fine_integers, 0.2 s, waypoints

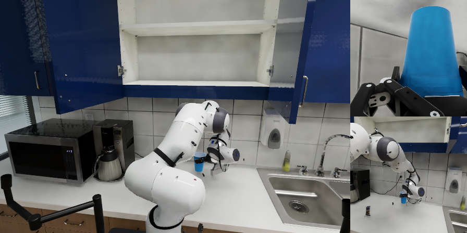R 764 -93 119, 66 60 -46, -68 74 -1, 82. Camera -499 -114 759, 96 15 -26, 15 -99 0
76400,-9306,11855,-7610,19334,4465,8171

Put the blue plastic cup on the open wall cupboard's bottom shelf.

74252,-8836,13245,-7742,19409,4656,8227
